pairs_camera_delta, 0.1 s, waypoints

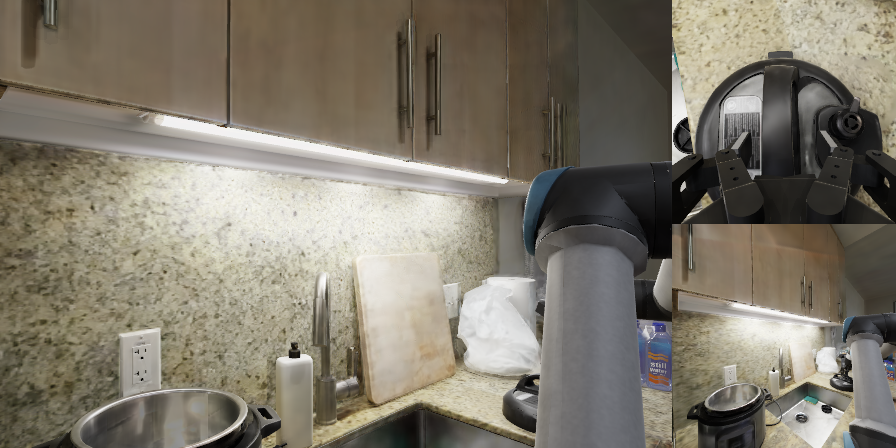R 518 355 1027, -18 93 31, 87 1 49, 58. Camera 436, 0 -100 2

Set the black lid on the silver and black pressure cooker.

position x=-4 y=+3 z=+0 rotation rx=-0.4 ry=+0.1 rz=-0.1
